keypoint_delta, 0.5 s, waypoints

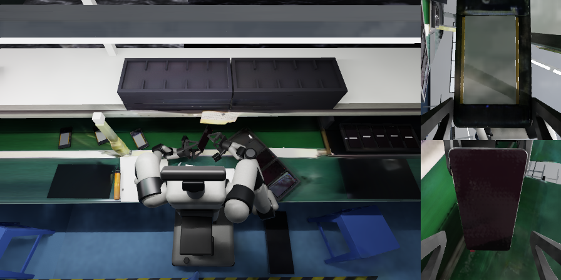R 22 1139 587, -77 39 51, -36 -92 16, 89. L -54 1165 558, 93 -32 16, -35 -92 16, 77. Camera 1317, 1 89 46, 100 -1 0

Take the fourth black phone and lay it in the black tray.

R499500500502504501500495503 L499497501503511498496487503
